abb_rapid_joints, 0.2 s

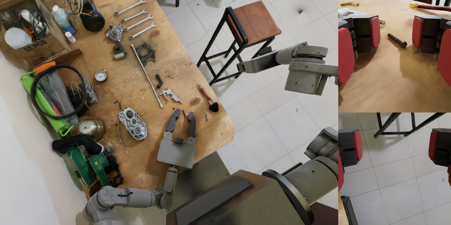R joints 53 65 121 102 110 -63 -118, 439 -497 227, 26 -30 -92, -23 -94 24, 106. L joints 31 96 58 -94 35 84 -131, 408 -128 23, 72 -65 -25, -68 -73 -5, 56. Camera 292 40 1056, 15 -9 -98, -49 -87 1
T_ROB_R: MoveAbsJ [53.3,64.7,120.6,102.1,110.3,-62.5,-118.0], vmax, fine, tool0;
T_ROB_R: g_MoveTo 105.8;
T_ROB_L: MoveAbsJ [30.8,95.8,57.7,-94.5,34.6,83.6,-130.6], vmax, fine, tool0;
T_ROB_L: g_MoveTo 56.0;

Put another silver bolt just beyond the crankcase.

T_ROB_R: g_MoveTo 106.0;
T_ROB_L: MoveAbsJ [31.0,95.8,57.7,-94.4,34.7,83.5,-130.6], vmax, fine, tool0;
T_ROB_L: g_MoveTo 36.3;
